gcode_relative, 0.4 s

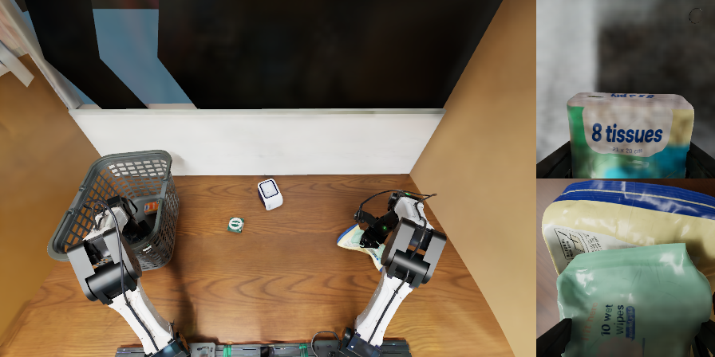R 346 -400 69, -3 31 -95, 70 -67 -24, 63. L 352 470 64, 9 6 -99, 70 -71 2, 51. Camera -40 -1 871, 67 -2 -74, -2 -100 1

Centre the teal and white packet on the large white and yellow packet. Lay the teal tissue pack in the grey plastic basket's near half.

T1 G91 G1 X-0.5 Y-0.1 Z-3.8 A-0.1 B0.1 C-0.1 S95.7
T2 G91 G1 X0.4 Y0.1 Z-10.4 A0.0 B0.0 C0.0 S50.6
